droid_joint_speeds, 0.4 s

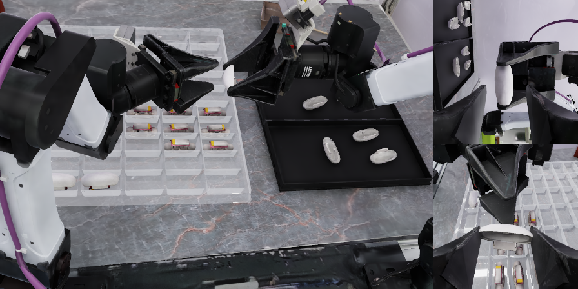R joints 25 101 47 50 -63 -1, 305 9 178, 2 100 -2, 100 -2 -4, 58. L joints -21 95 26 67 35 -90, 311 53 175, 57 -82 -2, 3 -1 100, 47. Camera -266 190 713, 61 -20 -77, -12 -98 16

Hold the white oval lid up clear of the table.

[0.01, 0.00, -0.01, 0.03, 0.01, 0.02, 0.47, 0.00, -0.02, 0.00, -0.02, -0.01, 0.01, 0.45]
